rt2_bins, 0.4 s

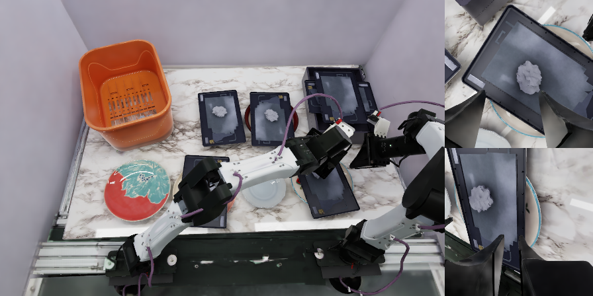R 252 -365 90, 31 49 -81, 13 -87 -48, 18. L 266 -237 107, 49 -54 -69, -74 -68 0, 65. Camera -102 76 851, 49 -2 -87, -4 -100 0

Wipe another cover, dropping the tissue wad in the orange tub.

0 128 127 128 129 129 128 201 127 126 126 130 129 126 65
